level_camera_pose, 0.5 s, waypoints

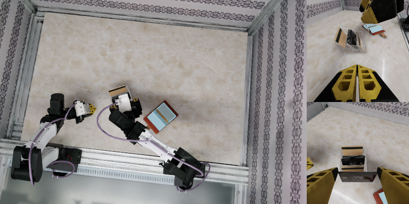R -135 1323 233, -20 65 73, 96 -3 28, 84. L -292 1374 211, 85 47 23, 26 0 -97, 0. Camera 1451, 0 98 18, 100 0 0
R466831308480565573596497528084 L427843303585547523526500403000

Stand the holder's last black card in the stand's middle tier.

R461830310477561576595496532079 L427844302585548523526499404000
